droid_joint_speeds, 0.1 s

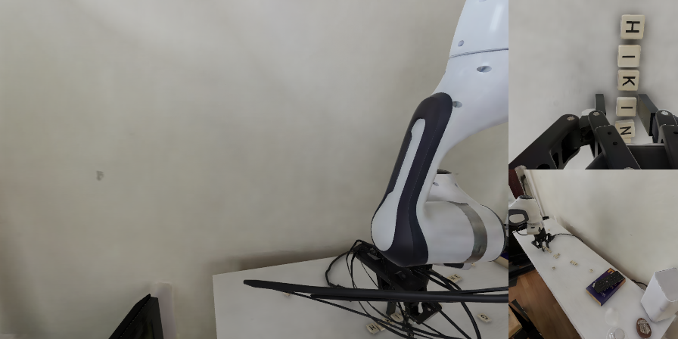R joints 20 43 -1 -137 40 180 70, 417 87 12, -1 0 -100, 100 1 -1, 37. Camera 129 547 494, 89 -34 -29, -36 -93 0

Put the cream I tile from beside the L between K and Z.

[0.14, -0.19, -0.13, -0.11, -0.01, -0.12, 0.04, 0.58]
